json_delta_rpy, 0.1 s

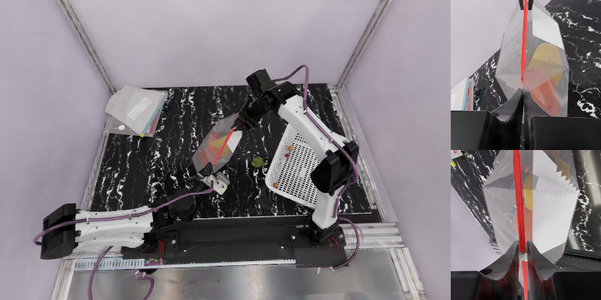R 348 -16 235, 29 45 -85, -41 -74 -53, 7. L 202 77 218, 88 -48 -1, -41 -73 -56, 1. Camera -176 37 954, 51 -2 -86, -3 -100 0

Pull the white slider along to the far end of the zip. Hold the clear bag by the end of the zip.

{"right": {"position": {"x": 8.5, "y": -7.9, "z": -0.1}, "rotation": {"roll": 0.6, "pitch": -0.5, "yaw": 0.1}, "grip": 0.00}, "left": {"position": {"x": -1.2, "y": -2.4, "z": -0.4}, "rotation": {"roll": 0.3, "pitch": -0.4, "yaw": 0.0}, "grip": 0.00}}
